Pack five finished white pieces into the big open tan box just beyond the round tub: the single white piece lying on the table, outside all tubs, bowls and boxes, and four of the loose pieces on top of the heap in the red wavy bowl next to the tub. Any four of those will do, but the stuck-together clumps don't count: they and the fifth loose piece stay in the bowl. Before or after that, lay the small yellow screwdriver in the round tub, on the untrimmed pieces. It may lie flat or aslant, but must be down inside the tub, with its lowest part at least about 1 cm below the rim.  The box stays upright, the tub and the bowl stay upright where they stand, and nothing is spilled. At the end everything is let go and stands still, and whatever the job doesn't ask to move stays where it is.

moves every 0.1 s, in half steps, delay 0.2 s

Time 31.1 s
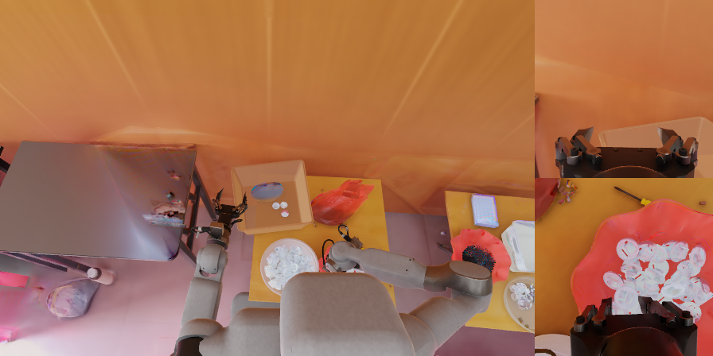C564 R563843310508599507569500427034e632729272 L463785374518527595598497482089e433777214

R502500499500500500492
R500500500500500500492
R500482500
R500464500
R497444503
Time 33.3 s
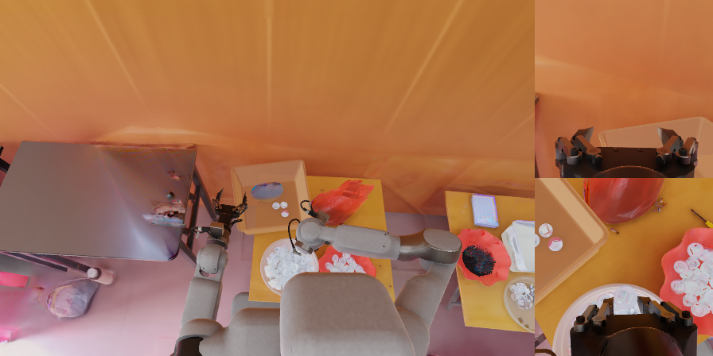C564 R532812325505599514585503447032e615726296 L463785374518527595598497482089e433777214

R426462598506482500490
R436486605506482500490
R445510607506482500490
R470564583504484499490
R483602563504484499490
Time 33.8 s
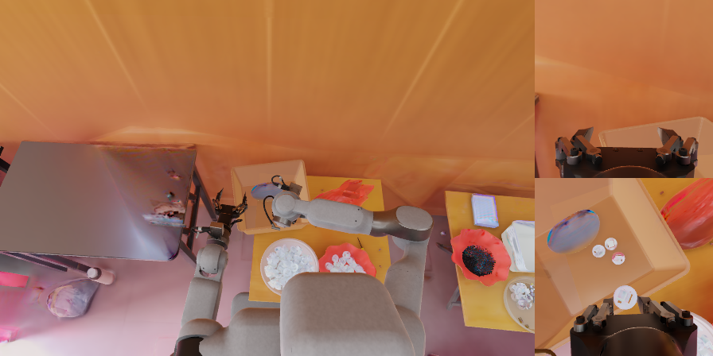C564 R509804351500598520594507466032e595721311 L463785374518527595598497482089e433777214

R499628540503482497490
R500626535503482497490
R502622529503484497490
R502616529504484499490e467560480
R504588522502490499490e474554480
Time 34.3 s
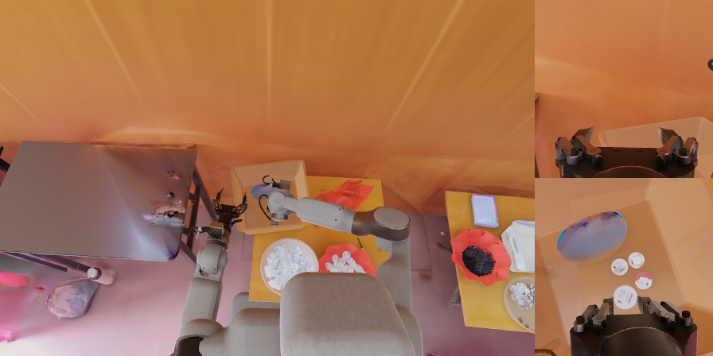C564 R504827365497597524598508482032e585728312 L463785374518527595598497482089e433777214

R503564512
R497526511500500500514
R501508504499500498510
R501502502500500500507
hold
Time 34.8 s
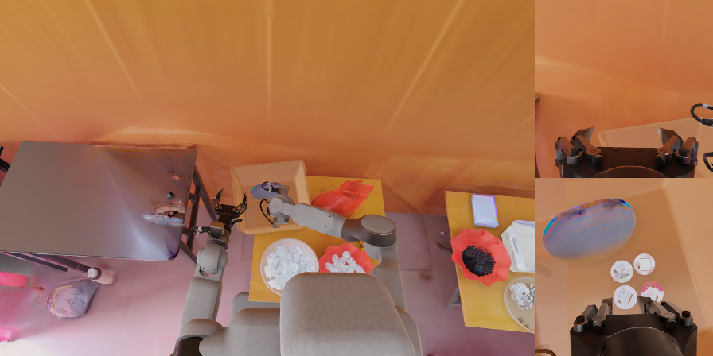C564 R504847369495597525599508490038e579737309 L463785374518527595598497482089e433777214

hold
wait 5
R502472491499496498500
R504444484498494499500
R498406480496492499500
R499382473496490499500
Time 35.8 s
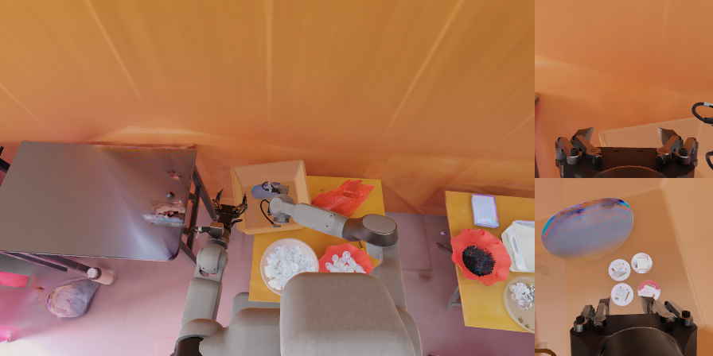C564 R504846368496597525599507491041e580737309 L463785374518527595598497482089e433777214

R503372466496486501500e552464500
R515374458496486499500e557462494
R539400441496488499500
R560418433496488499500
R586462421493488498500
